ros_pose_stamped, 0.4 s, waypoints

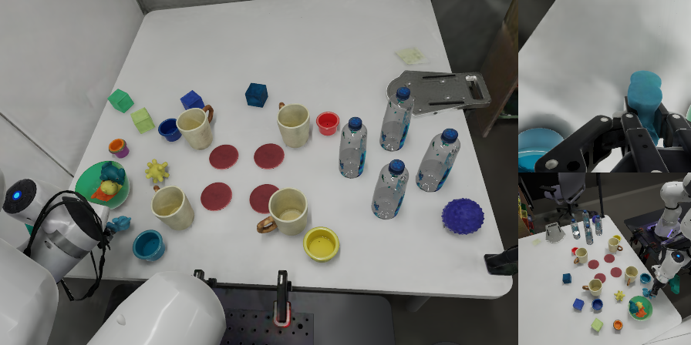R 353 383 54, 22 11 -97, 75 61 24, 21. Camera 16 -196 856, 53 18 -83, 8 -98 -17
pose: {position: {x: 0.3529, y: 0.3833, z: 0.0540}, orientation: {x: 0.428, y: 0.895, z: 0.100, w: 0.075}}
gripper: {position: 0.0209}

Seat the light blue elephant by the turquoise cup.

pose: {position: {x: 0.3532, y: 0.3815, z: 0.0554}, orientation: {x: 0.428, y: 0.895, z: 0.099, w: 0.075}}
gripper: {position: 0.0706}
